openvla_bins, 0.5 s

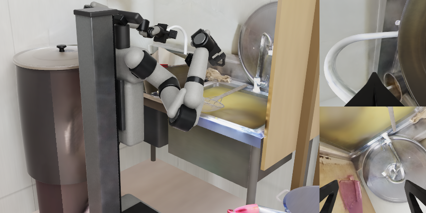R 239 -205 1649, 52 38 76, -38 -70 60, 90. L 52 -389 2244, 56 16 81, -26 97 -1, 0. Camera 954, 0 -93 -36

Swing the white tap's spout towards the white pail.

128 128 128 128 128 128 253 107 116 163 128 128 128 0
